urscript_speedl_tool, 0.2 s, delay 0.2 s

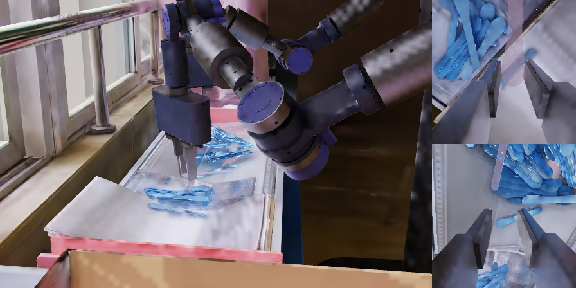R -46 370 1377, 6 100 3, 99 -6 10, 25. L -56 395 1030, 9 99 7, 59 1 -81, 22. Camera 471, 0 31 95, 100 0 0

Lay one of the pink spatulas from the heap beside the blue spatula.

speedl(in_tool([0.226, -0.066, 0.030, -0.14, 0.22, 0.44]), a=5) # right
rq_move(185) # right
speedl(in_tool([-0.134, 0.043, 0.018, -0.14, -0.10, 1.64]), a=5) # left
rq_move(207) # left
